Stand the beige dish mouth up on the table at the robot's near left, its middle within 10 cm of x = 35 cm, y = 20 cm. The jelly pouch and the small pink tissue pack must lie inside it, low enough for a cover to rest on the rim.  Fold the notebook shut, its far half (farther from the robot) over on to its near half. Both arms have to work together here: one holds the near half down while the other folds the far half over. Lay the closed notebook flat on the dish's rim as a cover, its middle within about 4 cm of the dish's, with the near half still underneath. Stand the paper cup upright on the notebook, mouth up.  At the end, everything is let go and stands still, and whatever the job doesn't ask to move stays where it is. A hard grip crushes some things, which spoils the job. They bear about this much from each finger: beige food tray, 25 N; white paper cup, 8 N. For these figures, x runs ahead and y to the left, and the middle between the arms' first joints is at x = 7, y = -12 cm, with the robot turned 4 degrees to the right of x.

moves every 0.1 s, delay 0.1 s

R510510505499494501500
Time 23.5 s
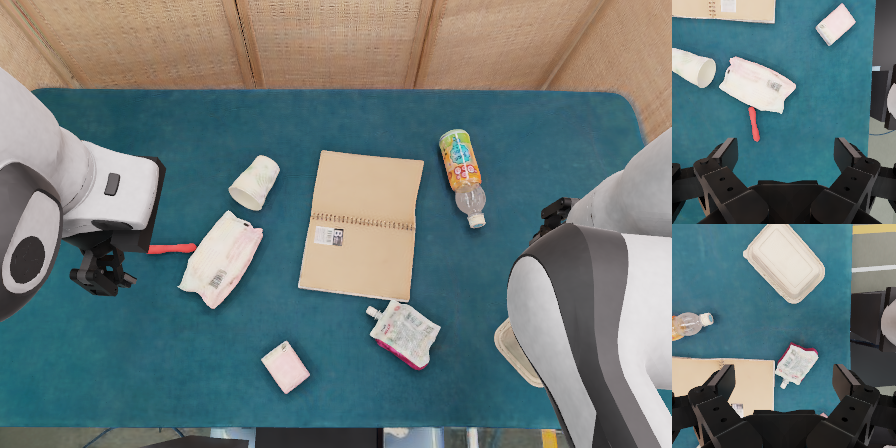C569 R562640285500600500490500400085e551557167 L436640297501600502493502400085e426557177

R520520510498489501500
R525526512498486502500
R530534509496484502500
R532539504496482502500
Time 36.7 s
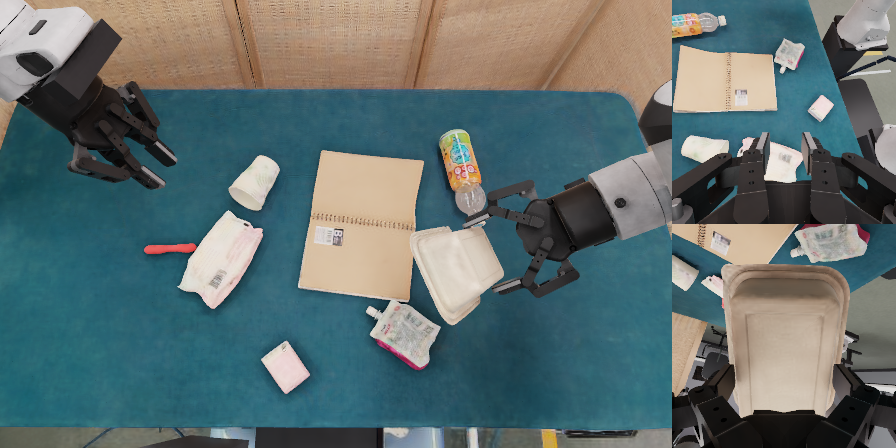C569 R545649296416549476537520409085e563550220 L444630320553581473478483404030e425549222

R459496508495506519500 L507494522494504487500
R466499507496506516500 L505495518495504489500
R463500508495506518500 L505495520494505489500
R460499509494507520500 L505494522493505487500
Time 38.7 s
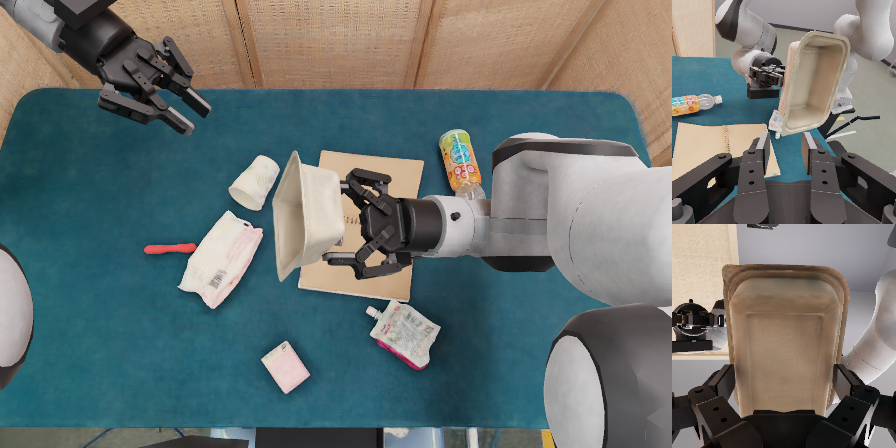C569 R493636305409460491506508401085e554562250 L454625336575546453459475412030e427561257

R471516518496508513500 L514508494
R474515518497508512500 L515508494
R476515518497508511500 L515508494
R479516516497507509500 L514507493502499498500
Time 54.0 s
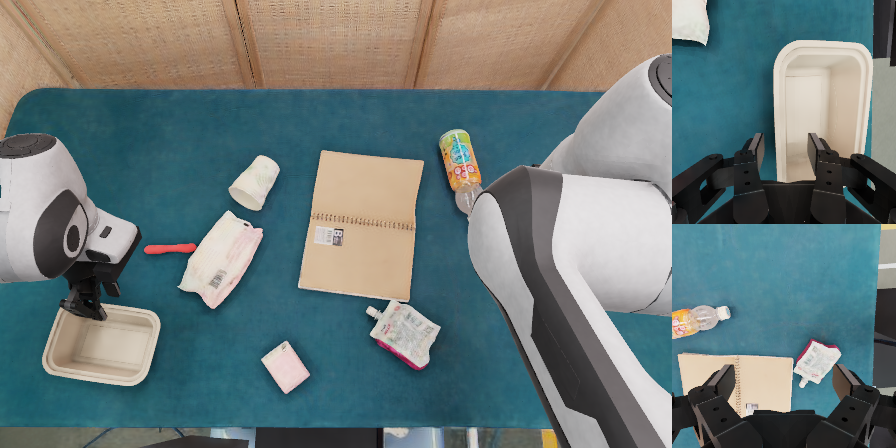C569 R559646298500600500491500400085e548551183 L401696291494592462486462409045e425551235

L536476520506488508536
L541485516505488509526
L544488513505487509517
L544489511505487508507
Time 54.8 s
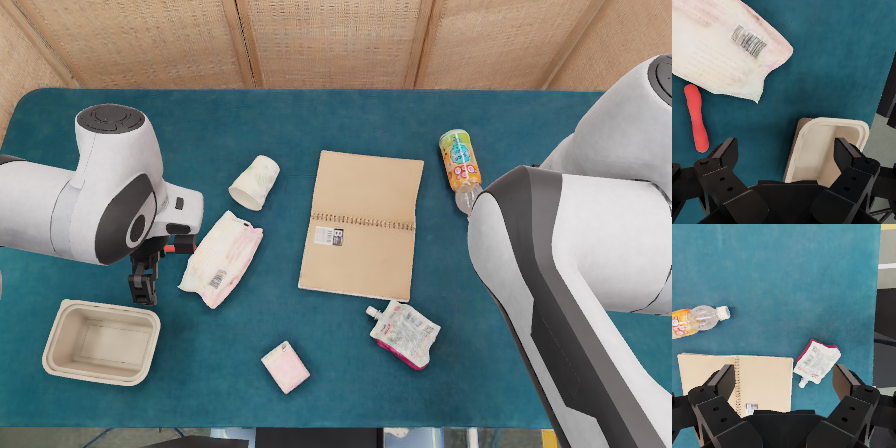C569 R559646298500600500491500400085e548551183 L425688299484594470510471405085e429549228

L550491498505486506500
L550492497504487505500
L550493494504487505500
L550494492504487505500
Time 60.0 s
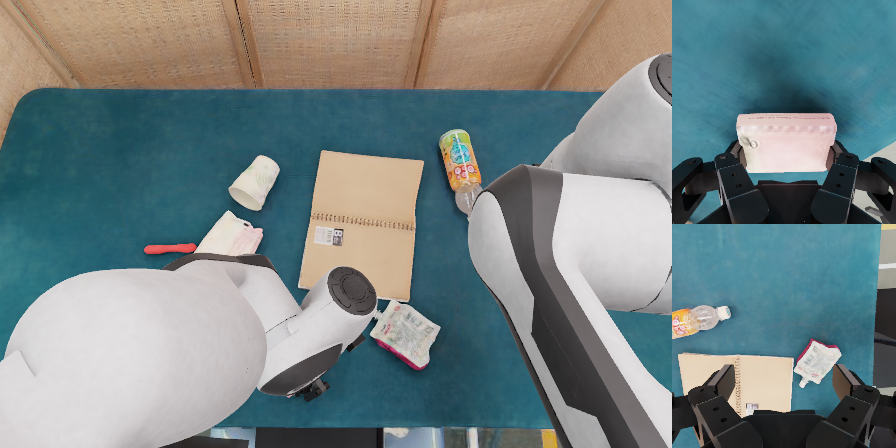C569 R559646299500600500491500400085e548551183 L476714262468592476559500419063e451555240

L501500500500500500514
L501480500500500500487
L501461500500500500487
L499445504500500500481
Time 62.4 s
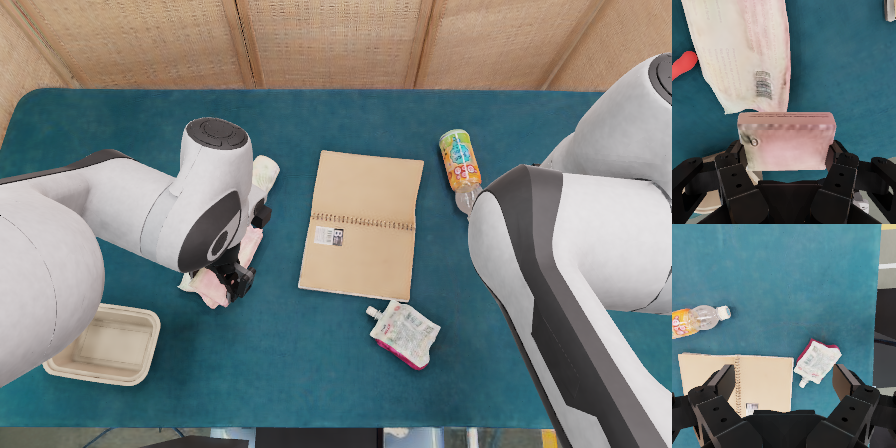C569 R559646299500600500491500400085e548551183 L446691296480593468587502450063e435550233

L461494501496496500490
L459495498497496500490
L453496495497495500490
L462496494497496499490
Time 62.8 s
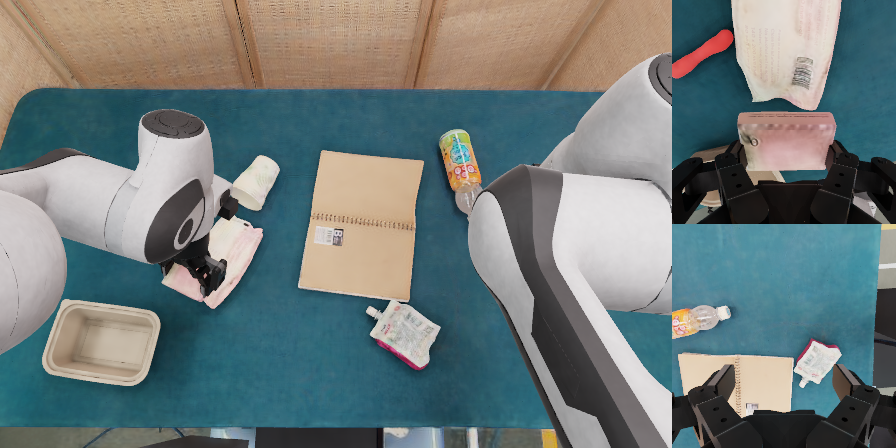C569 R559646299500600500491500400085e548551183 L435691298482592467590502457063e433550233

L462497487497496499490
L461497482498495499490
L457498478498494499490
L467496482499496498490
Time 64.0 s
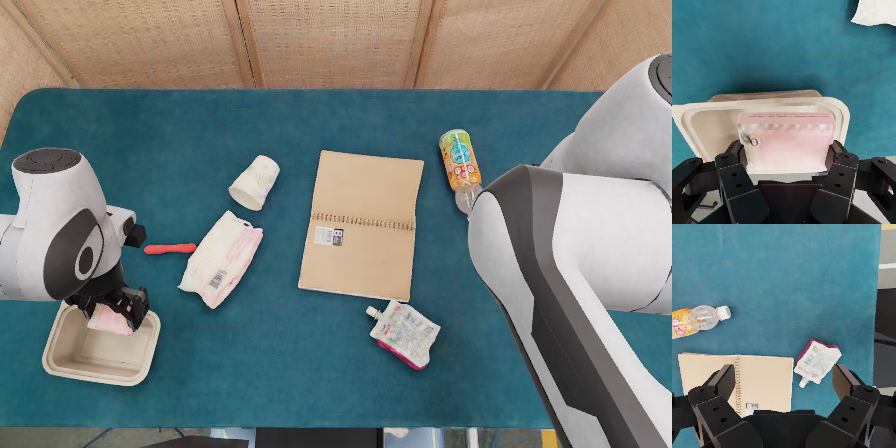C569 R559646299500600500491500400085e548551183 L405696279491591459598501482063e425549228

L484519473502495499490
L490525482
L494528489
L496523495
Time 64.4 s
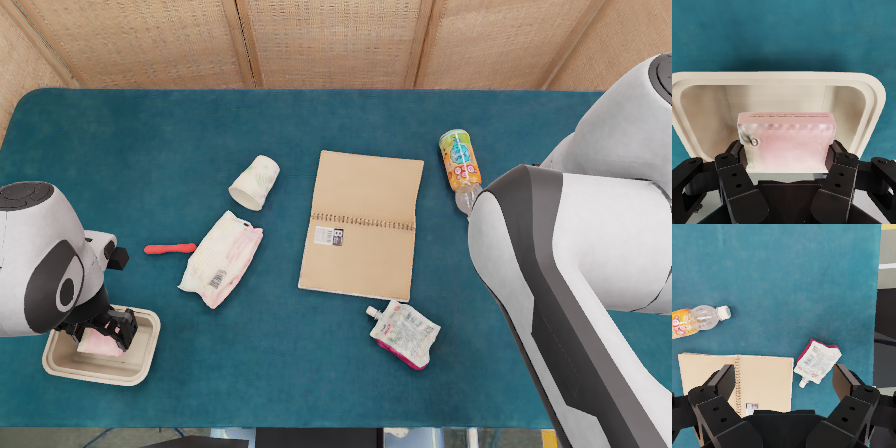C569 R559646299500600500491500400085e548551183 L402701273494592461599500486063e424550228

L496522498
L495519499
L495517500
L495515500
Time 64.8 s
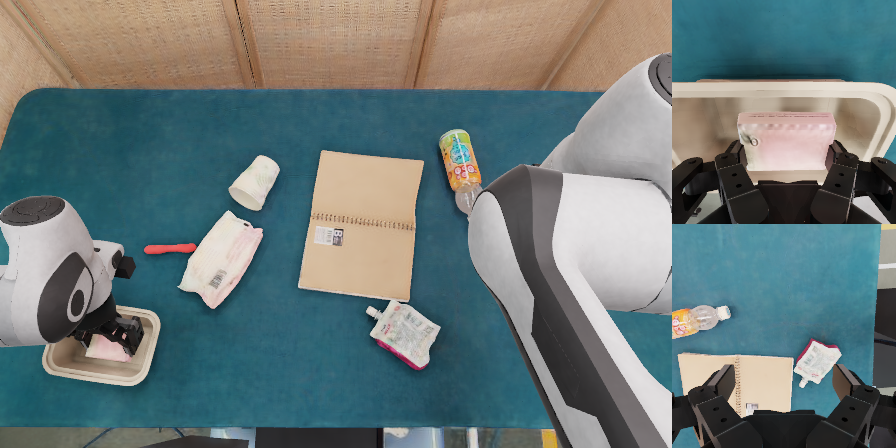C569 R559646299500600500491500400085e548551183 L402707272494592461599500486063e423551234

L495512501
L495509502
L495508503
L494508503
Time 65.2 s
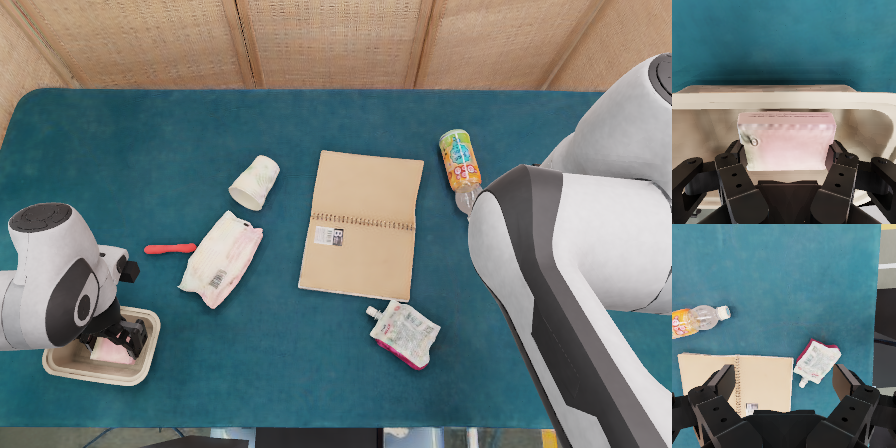C569 R559646298500600500491500400085e548551183 L402711272494592461599500486063e423552239

L495509503
L495507503
L495505503
L495502504
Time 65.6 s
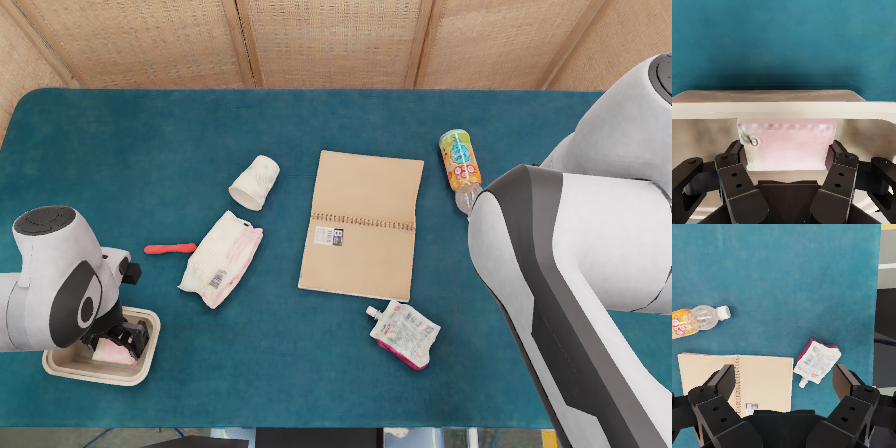C569 R559646298500600500491500400085e548551183 L402713272494592461599500486063e423553242

L495501504
L495500504
L496500504
L496500503
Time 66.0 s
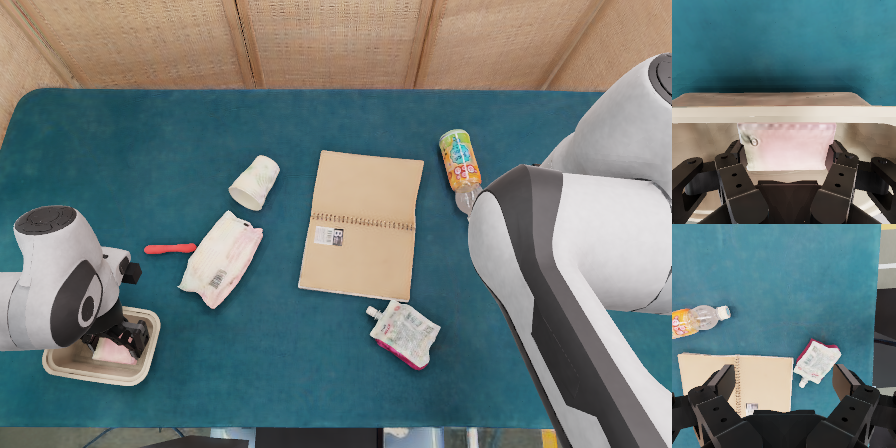C569 R559646298500600500491500400085e548551183 L402713272494592461599500485063e422554242

L497500501
L497500500
L498500499
hold
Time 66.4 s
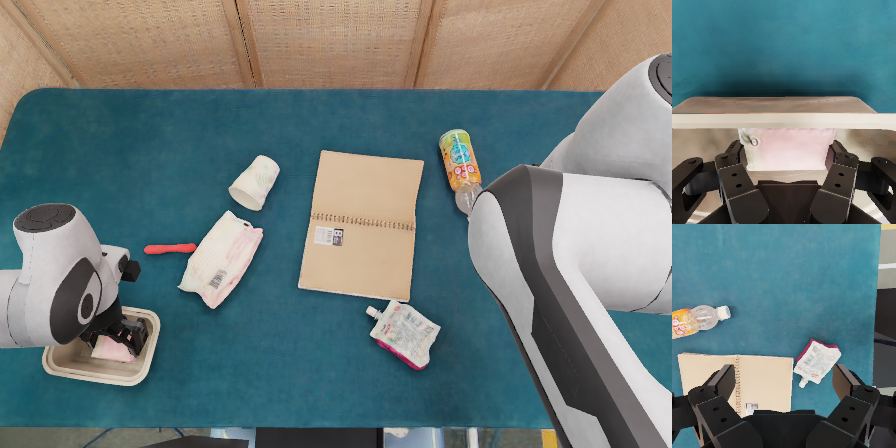C569 R559646298500600500491500400085e548551183 L401714273494592461599501486063e422554243

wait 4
L500500499499501499514
L500500499499501499513
L500500499500501499513
L501499499500501499505
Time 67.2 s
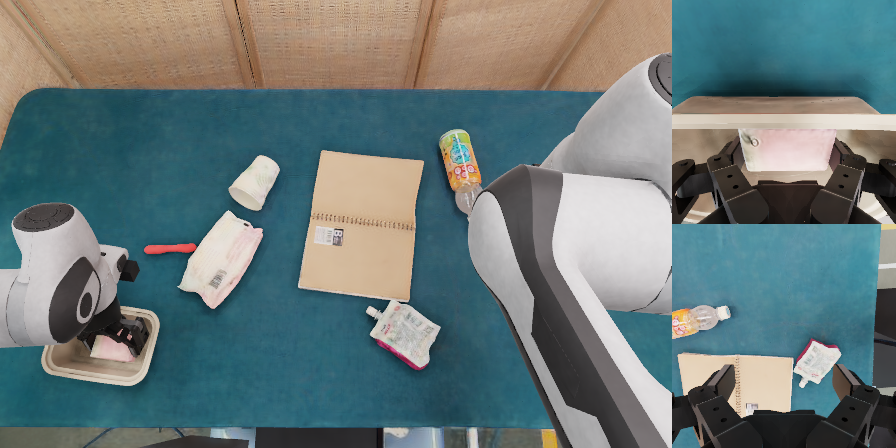C569 R559646298500600500491500400085e548551183 L400714273494592460599501486076e422554244

L502498500
L502498500
L502498500
L502498500
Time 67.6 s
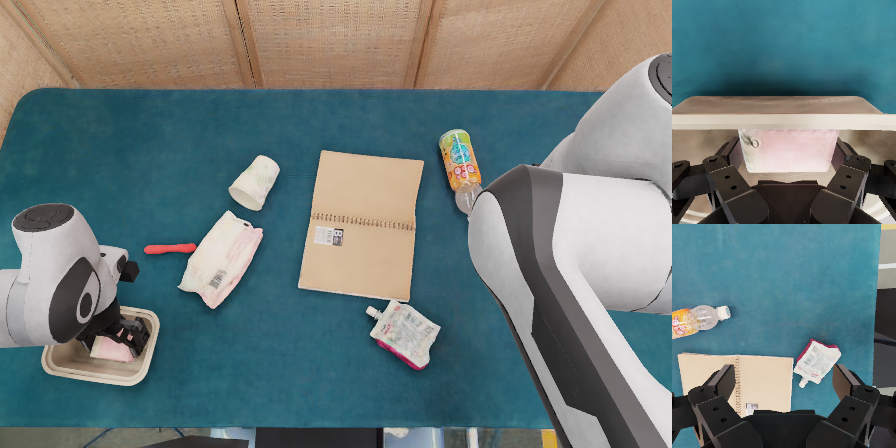C569 R559646298500600500491500400085e548551183 L400714272494592460599500486076e422554244

L502498500
L502498500
L502498500
L502498500
L502498500
L502486500
L502475499
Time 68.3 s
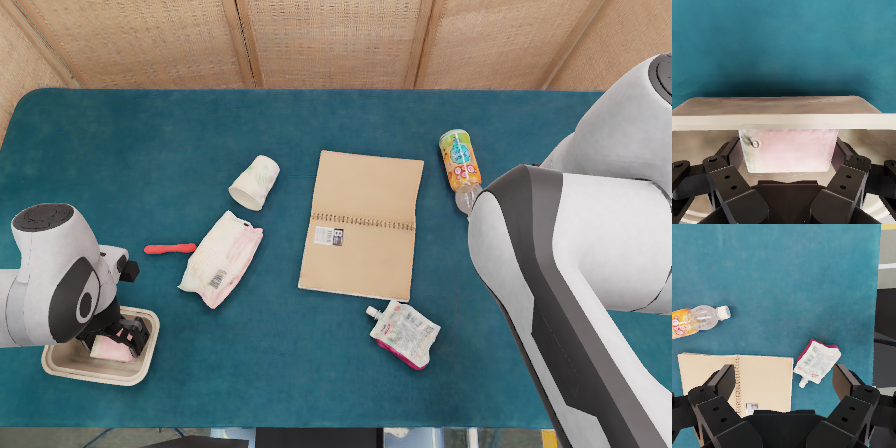C569 R559646298500600500491500400085e548551183 L400714273494592460599500485076e422554243

L502460499
L502450500
L504443503502500500460
L506441505502500500460
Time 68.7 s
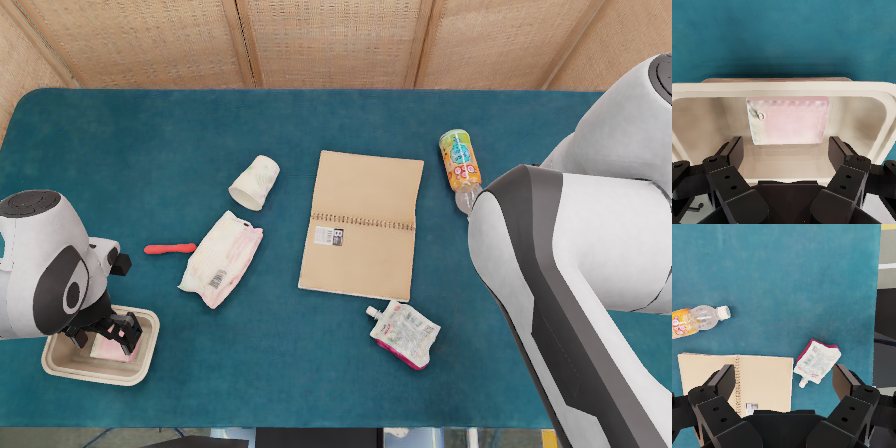C569 R559646298500600500491500400085e548551183 L400704273494591459599500486074e423551232

L514455517503506498460
L521469529503511497470
L523483533502513496480
L525493536501514497490
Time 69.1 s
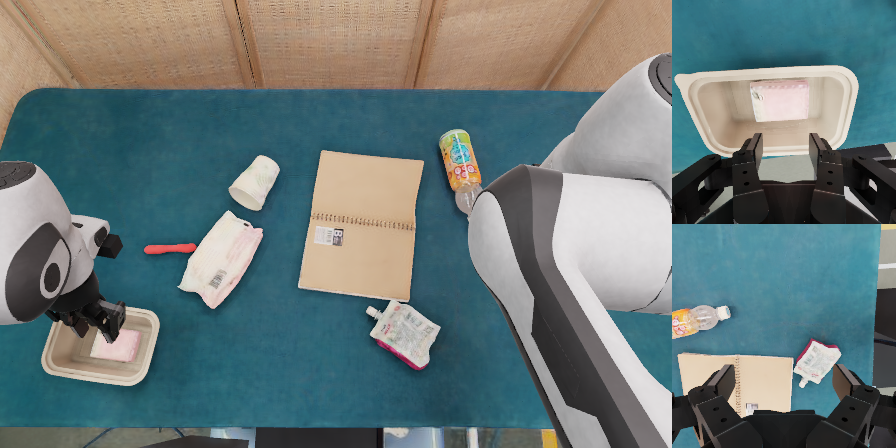C569 R559646298500600500491500400085e548551183 L403690278495593463598498480037e425548218

L524498539501515496500
L524500542500515496500
L516503532499511498500
L521504529499512498500
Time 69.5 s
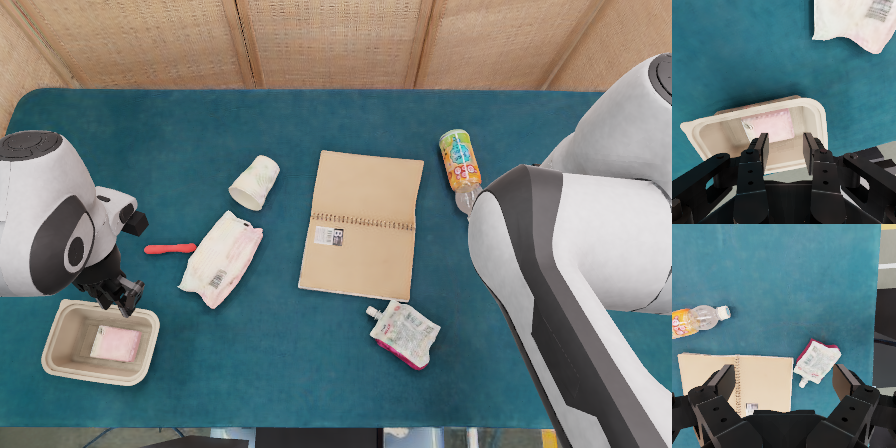C569 R559646298500600500491500400085e548551183 L411687288494594467594494465032e426548219

L527505528499514497500
L530504526500514496500
L536503521500515496500
L541503515501516496500
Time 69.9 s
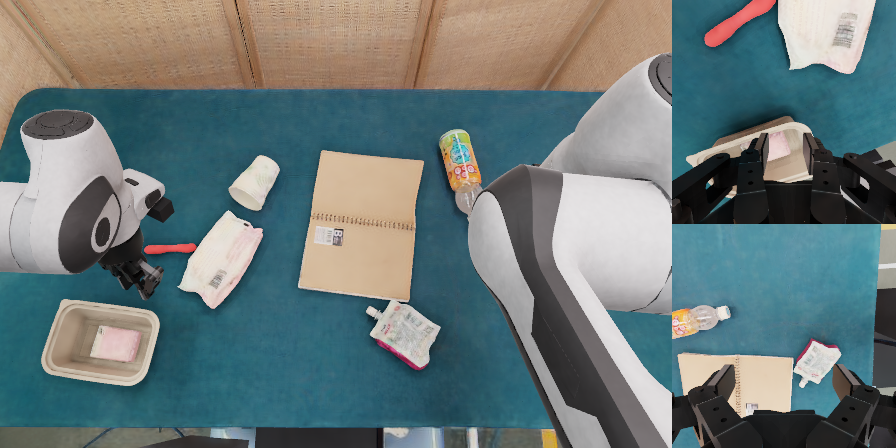C569 R559646298500600500491500400085e548551183 L419686295493595469588491453032e427549223

L540504510501516496500
L543504507501516495500
L545503506502517495500
L542502505503516495500
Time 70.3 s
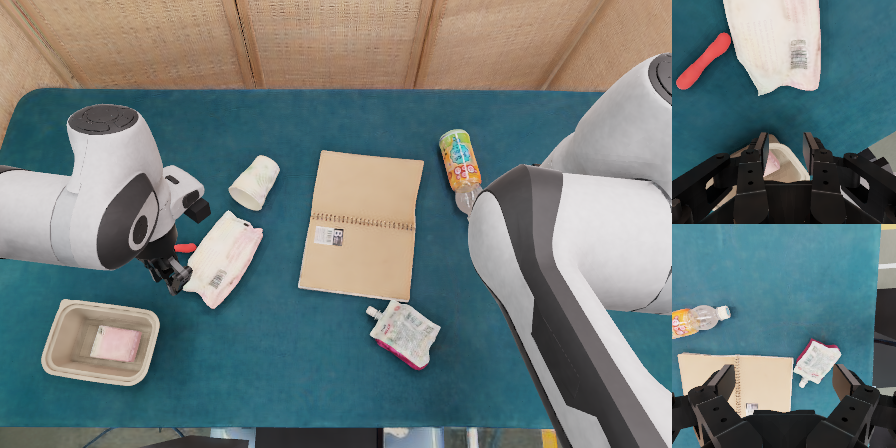C569 R559646298500600500491500400085e548551183 L432685297493595470578487439032e429549224

L544502503504517495500
L545501500505518494500
L538502499505515495500
L539502495505516494500
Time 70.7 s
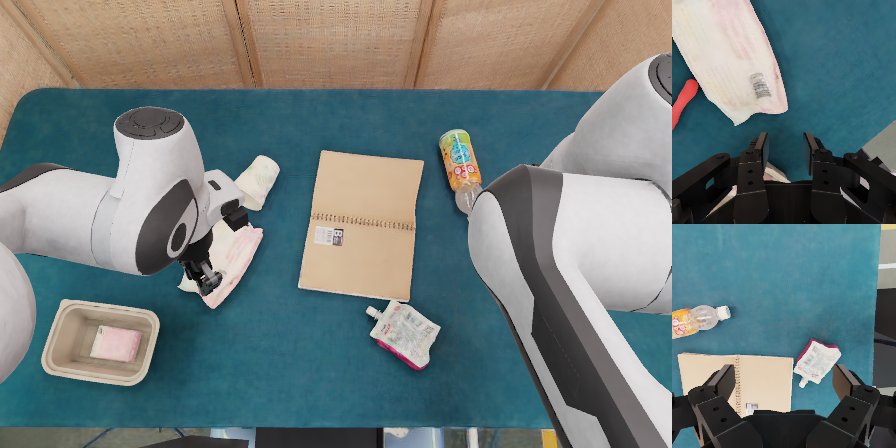C569 R559646298500600500491500400085e548551183 L445685297493596473565484426032e431549223

L540503491505517494500
L534503491505515494500
L537503489505517494500
L539503487506519493500
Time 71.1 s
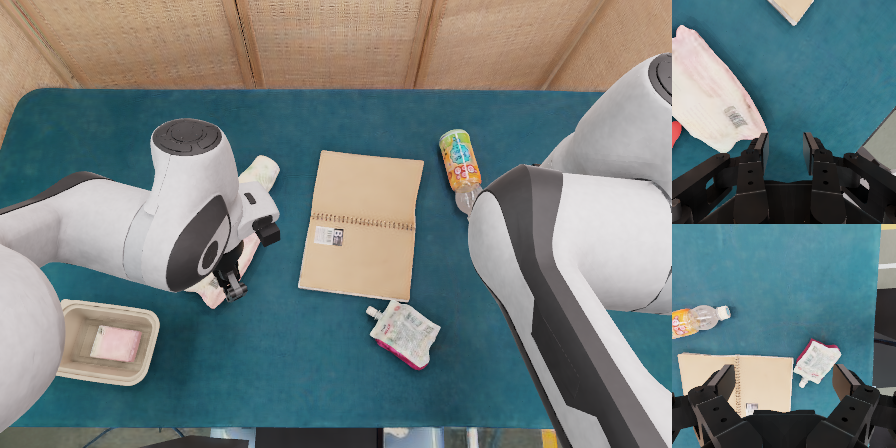C569 R559646298500600500491500400085e548551183 L456684294494597476550482415032e432548221

L530504490505515494500
L531504488505516494500
L532505486506518493500
L537505486506521492500
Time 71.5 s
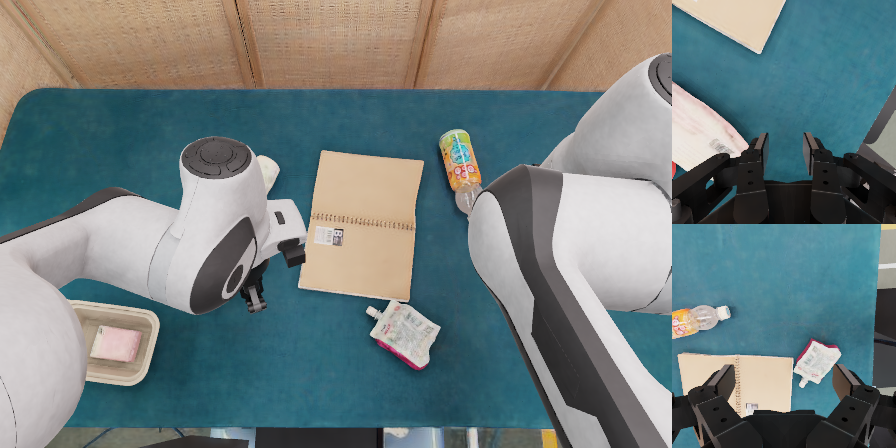C569 R559646298500600500491500400085e548551183 L466684291497598480534482407032e432548218

L540506485506523492500
L543506489506524491500
L544507493506524491500
L546508499506524491500
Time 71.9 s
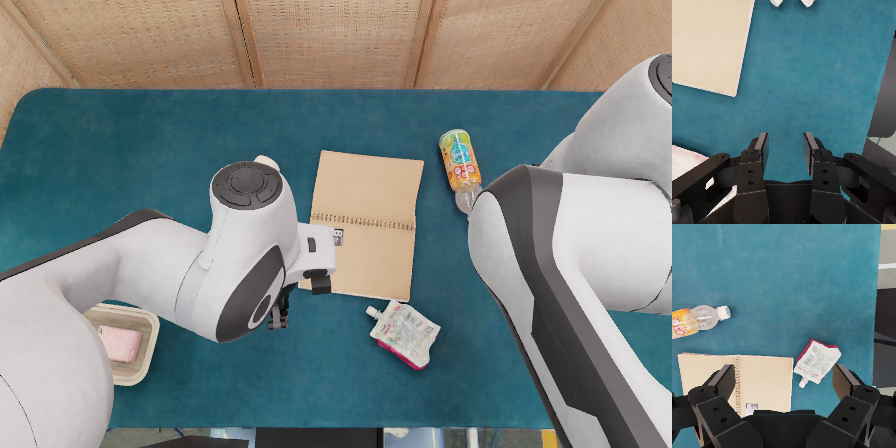C569 R559646298500600500491500400085e548551183 L478685287501599484509484402032e433548216

L548510503506524492500
L535511505504517494500
L538513508503516494500
L542514511503518494500
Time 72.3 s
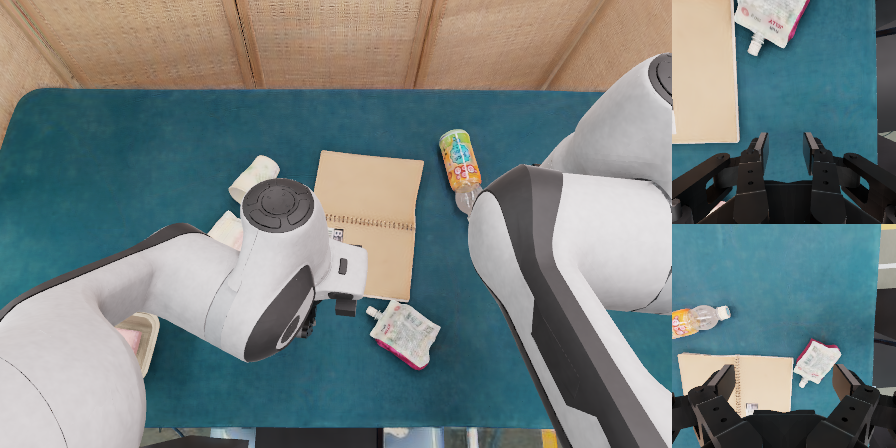C569 R559646298500600500491500400085e548551183 L490685285506599488486489402032e435548217

L535513511503514495500
L540514511503516495500
L544515511503518494500
L536514510503514495500
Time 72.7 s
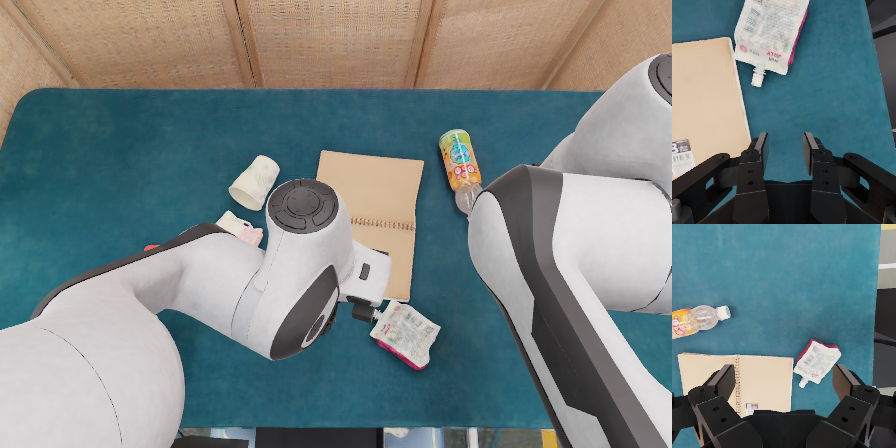C569 R559646298500600500491500400085e548551183 L499686287509599490469493405032e438549222

L536516510503514495500
L534518510503515495500
L533518510503515495500
L526516508502510497500
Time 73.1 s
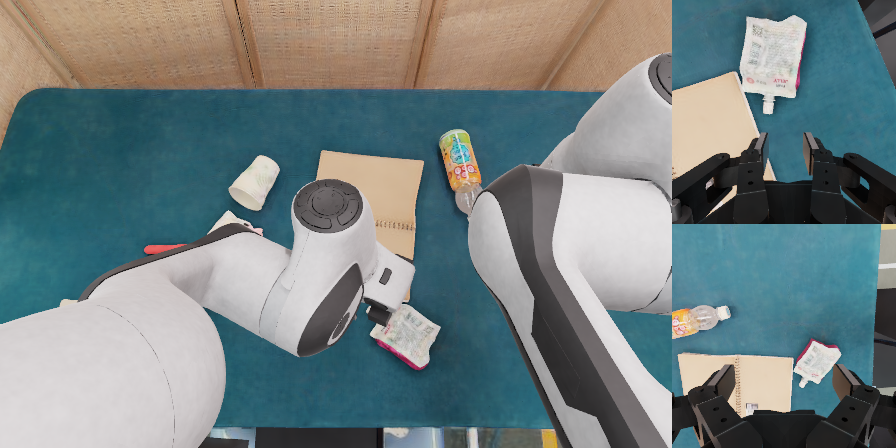C569 R559646298500600500491500400085e548551183 L508687288513599490453497412032e442550226

L519519507501505498500
L514521506
L512522506
L511522505
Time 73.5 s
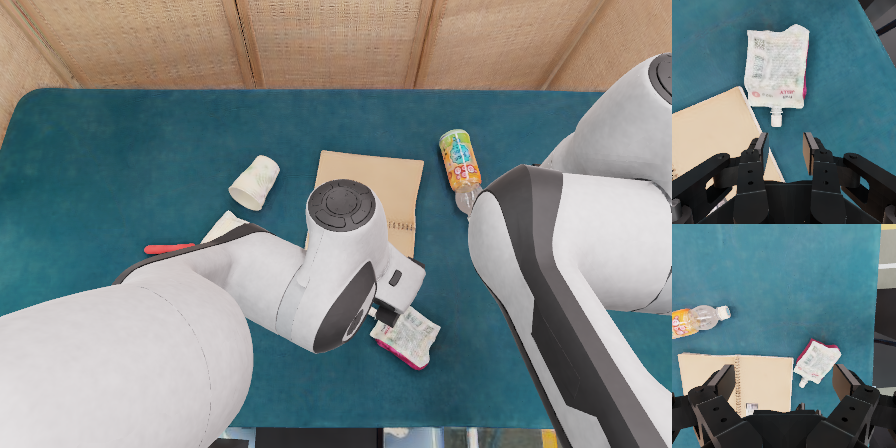C569 R559646298500600500491500400085e548551183 L512690289514598490448499415032e446551230

L511521505
L511520504
L511520504
L511519504502501499500
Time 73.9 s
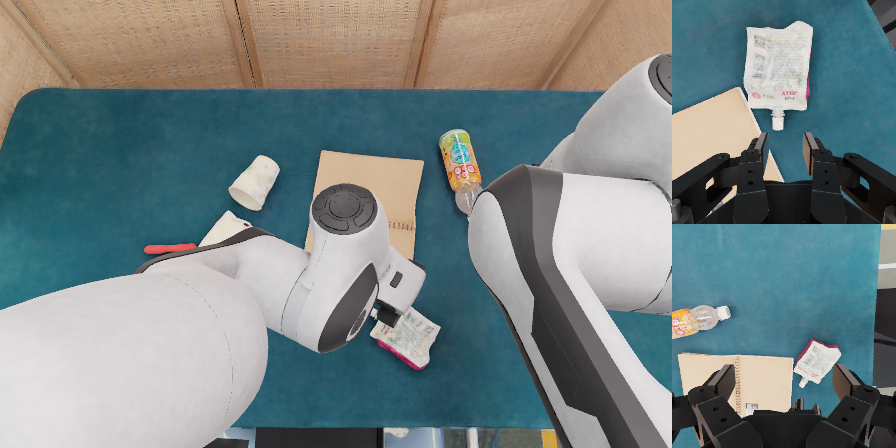C569 R559646298500600500491500400085e548551183 L513693289514598490448499415032e448552233

L510516504
L509513504
L508511504
L508509504
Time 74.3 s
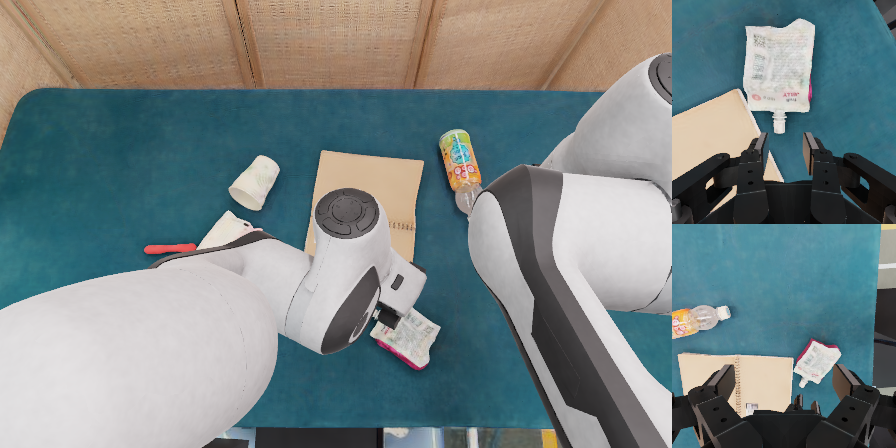C569 R559646298500600500491500400085e548551183 L514696290514598490447499415032e449553234

L507508503
L505506501
L503504501
hold
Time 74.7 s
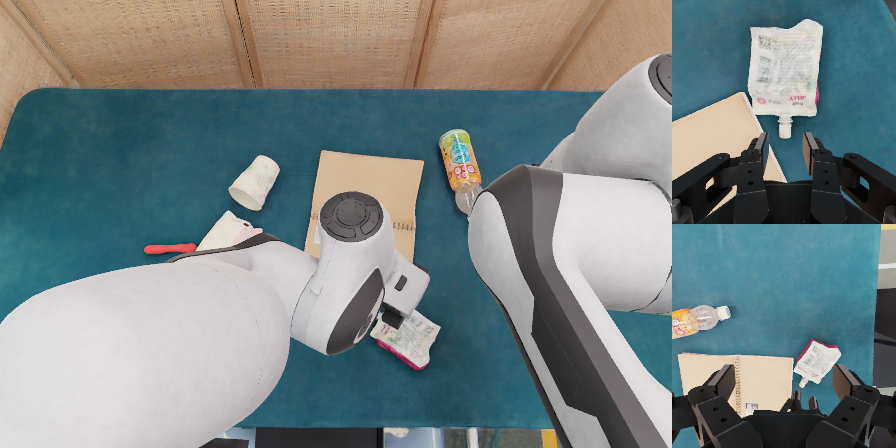C569 R559646298500600500491500400085e548551183 L516698290515598491447500415032e451554236

hold
L499498500
L499498500
L498498499
L499511499
L501523498
L501533497500501500500
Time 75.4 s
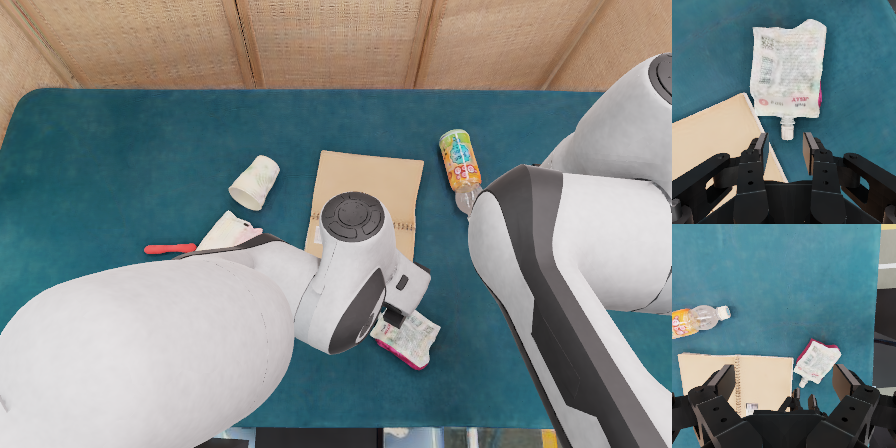C569 R559646298500600500491500400085e548551183 L516699291515598491447501415032e452555238

L501540496
L501536497
L501530500
L502519502
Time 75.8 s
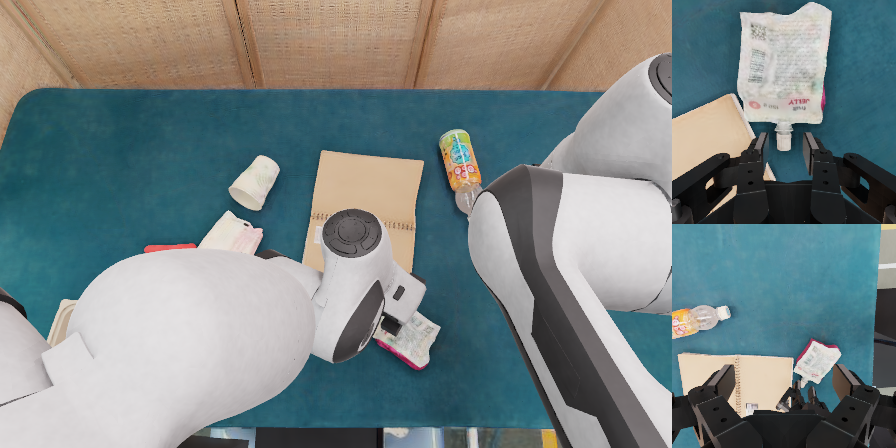C569 R559646298500600500491500400085e548551183 L516708289515599491447501415032e457558243

L503510503
L502504503499501500468
L502501503499501500468
L501500502500501500472
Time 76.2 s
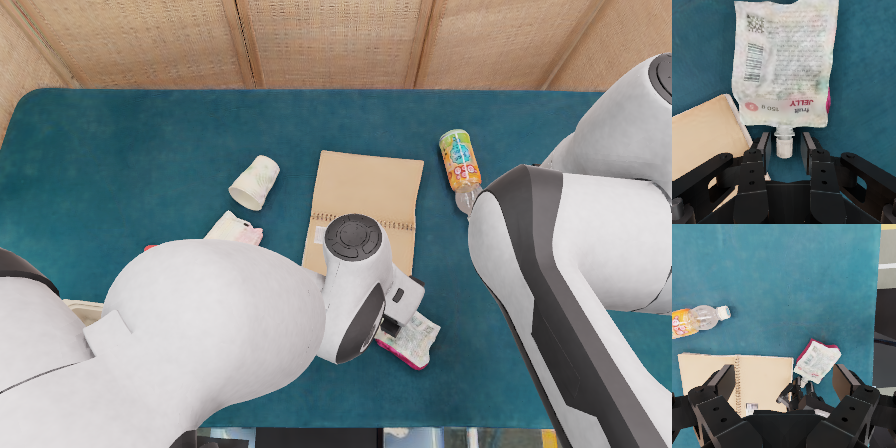C569 R559646298500600500491500400085e548551183 L516712289515599491447500415024e459561246

L500501501499501500482
L499501500499501500485
L499501500499501500485
L499501500499500500485
